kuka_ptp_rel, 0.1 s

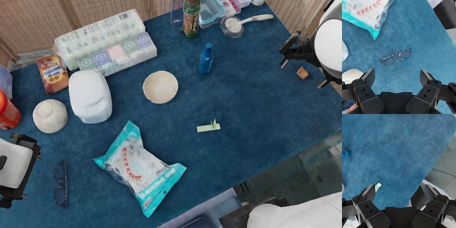R joints -3 -40 -24 -153 -15 115 -2, 304 -417 288, 1 2 -100, -86 -52 -2, 85. L joints -7 -31 8 -156 4 125 78, 357 249 243, -1 -1 -100, -80 59 0, 78. Camera 136 4 836, 35 -16 -92, -42 -91 0

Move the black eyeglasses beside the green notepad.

R: PTP_REL {A1 0.09, A2 0.69, A3 -1.62, A4 0.58, A5 -0.81, A6 0.29, A7 -3.16}
L: PTP_REL {A1 -0.88, A2 1.43, A3 1.11, A4 -0.05, A5 0.23, A6 1.54, A7 4.03}
L: GRIP(71.5)
